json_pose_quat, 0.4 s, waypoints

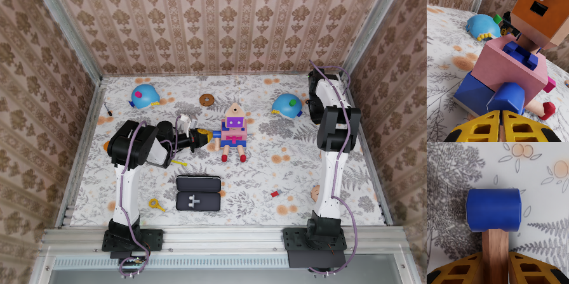R 487 -414 14, 1 -33 -94, -100 0 -1, 17. L 384 44 63, 29 -95 -11, -82 -30 49, 0. Camera -154 6 958, 49 2 -87, 0 -100 -3
{"right": {"position": [0.487, -0.414, 0.014], "rotation": [0.115, 0.698, -0.696, 0.121], "gripper": 0.017}, "left": {"position": [0.384, 0.044, 0.063], "rotation": [0.521, 0.691, -0.276, 0.418], "gripper": 0.000}}

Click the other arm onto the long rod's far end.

{"right": {"position": [0.469, -0.385, 0.067], "rotation": [0.098, 0.756, -0.630, 0.147], "gripper": 0.000}}
